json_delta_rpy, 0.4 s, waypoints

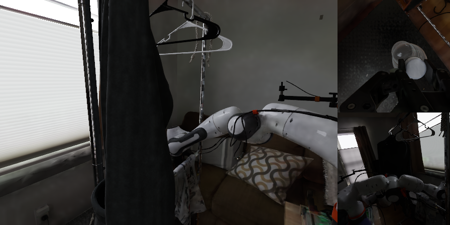R 711 -236 222, -12 -8 -99, -75 66 4, 30. Camera 192 588 838, 59 -79 -19, -80 -60 0

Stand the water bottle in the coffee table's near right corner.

{"arm": {"position": {"x": 6.9, "y": -4.2, "z": -7.4}, "rotation": {"roll": -1.9, "pitch": -0.8, "yaw": 0.7}, "grip": 0.00}}
